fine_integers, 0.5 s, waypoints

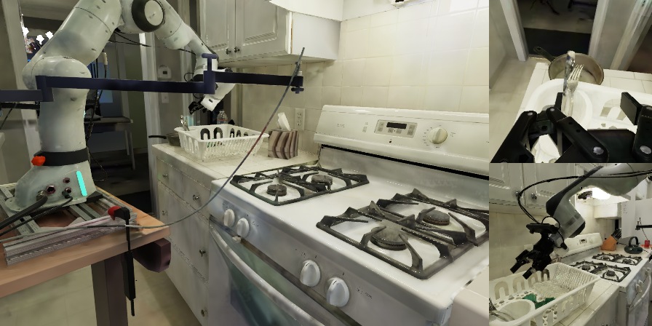R 712 271 201, 14 85 -51, 99 -14 4, 70. Camera -278 -930 323, 73 64 -25, 66 -75 1
71228,27133,20122,-17129,-15203,-10216,7010

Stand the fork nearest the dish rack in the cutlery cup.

68881,25863,23522,-17263,-15093,-9518,8460
